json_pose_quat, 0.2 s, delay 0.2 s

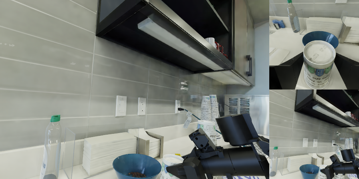R 517 122 116, 91 21 -36, 23 -97 -1, 61. Camera 305 479 298, 75 -66 8, -66 -75 6
{"arm": {"position": [0.517, 0.122, 0.116], "rotation": [0.068, -0.818, -0.091, -0.564], "gripper": 0.061}}

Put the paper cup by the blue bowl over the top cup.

{"arm": {"position": [0.512, 0.122, 0.137], "rotation": [0.068, -0.817, -0.091, -0.565], "gripper": 0.059}}
